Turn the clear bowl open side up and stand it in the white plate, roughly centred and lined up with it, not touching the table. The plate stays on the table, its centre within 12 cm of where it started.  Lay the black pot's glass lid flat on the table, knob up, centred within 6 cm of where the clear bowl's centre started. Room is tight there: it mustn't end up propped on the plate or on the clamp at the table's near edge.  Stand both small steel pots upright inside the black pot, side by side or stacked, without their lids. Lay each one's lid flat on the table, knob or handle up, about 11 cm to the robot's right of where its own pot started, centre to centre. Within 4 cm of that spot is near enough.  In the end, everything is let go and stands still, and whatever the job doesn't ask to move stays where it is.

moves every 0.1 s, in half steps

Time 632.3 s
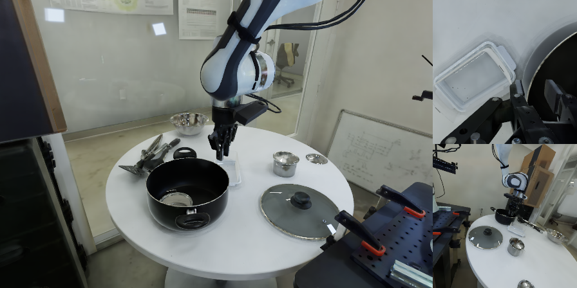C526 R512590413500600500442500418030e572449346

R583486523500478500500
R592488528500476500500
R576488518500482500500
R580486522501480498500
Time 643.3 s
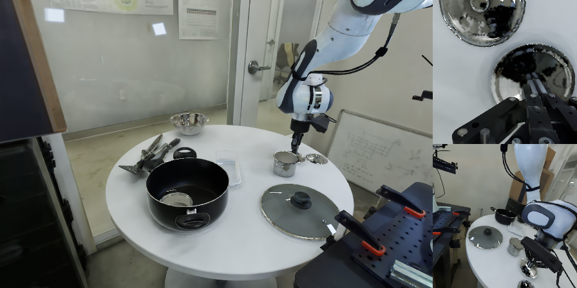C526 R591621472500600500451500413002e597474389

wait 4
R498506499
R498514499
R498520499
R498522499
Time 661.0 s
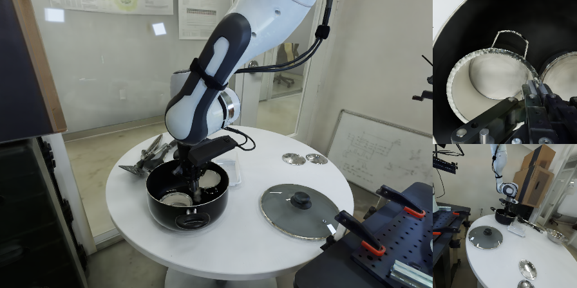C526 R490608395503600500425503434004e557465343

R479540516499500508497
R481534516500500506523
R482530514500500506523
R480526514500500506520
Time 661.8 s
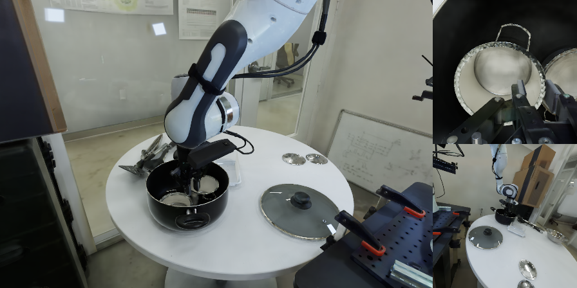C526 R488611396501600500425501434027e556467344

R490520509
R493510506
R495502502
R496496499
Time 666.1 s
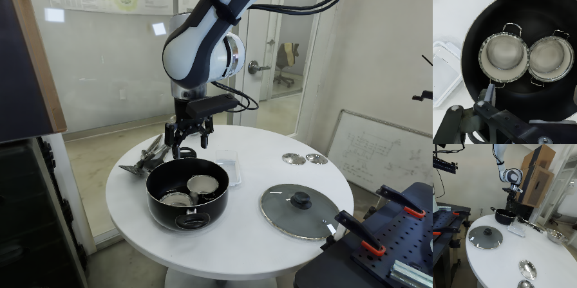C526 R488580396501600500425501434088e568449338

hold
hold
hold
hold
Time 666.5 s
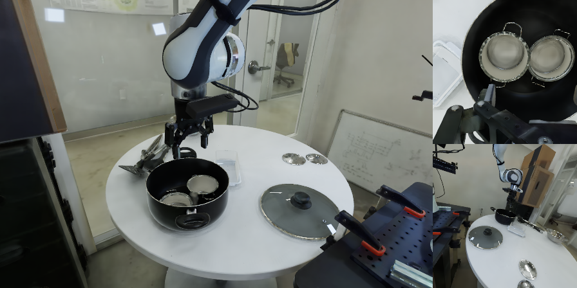C526 R488580396501600500425501434088e568449338

hold
hold
hold
hold
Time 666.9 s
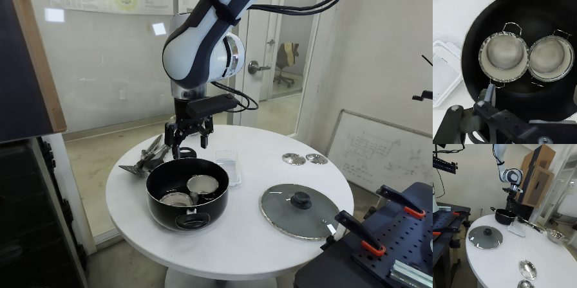C526 R488580396501600500425501434088e568449338

hold
hold
hold
hold
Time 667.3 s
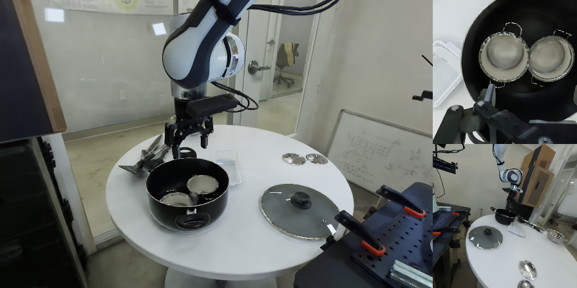C526 R488580396501600500425501434088e568449338

done
